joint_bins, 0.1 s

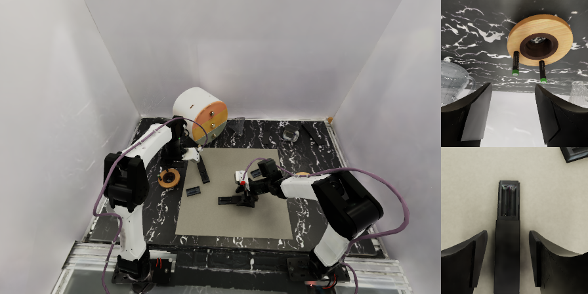R joints 26 101 42 7 -52 -46, 265 -45 37, -1 87 -49, 100 1 1, 56. L joints -14 121 104 -72 -8 77, 406 264 105, 5 13 -99, -100 1 -5, 56. Camera -81 8 817, 62 2 -78, -1 -100 -3

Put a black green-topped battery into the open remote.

128 128 128 128 128 128 161 128 129 128 128 128 128 162
